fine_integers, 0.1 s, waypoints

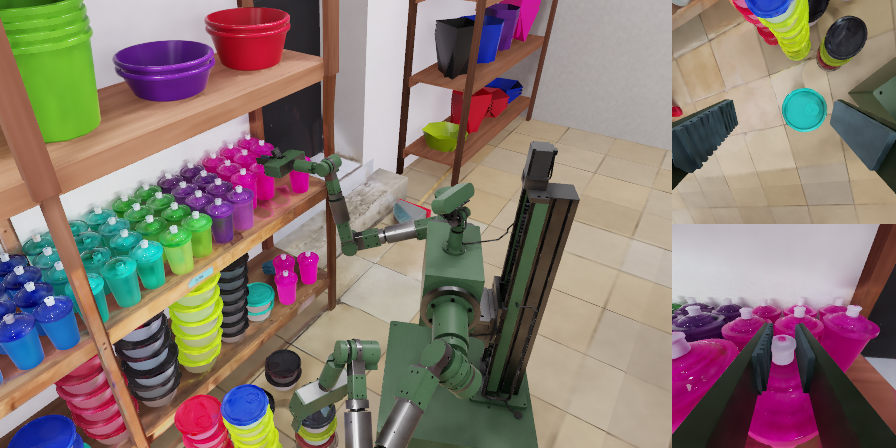R 793 -405 653, 91 -39 -14, -40 -92 0, 20. L 416 469 385, 28 -2 -96, -66 -73 -18, 86. Base. Head -33 28. Camera 210 1239 1535, 15 -81 -56, -98 -18 0
79328,-40494,65273,21508,-4466,18596,1961,41626,46922,38477,-28132,11126,-4089,8598,0,0,0,-5759,4890

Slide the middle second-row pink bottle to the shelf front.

79358,-40345,65275,21492,-4382,18585,0,41645,46923,38526,-28118,11149,-4072,8593,-17,-3,7,-5716,4863
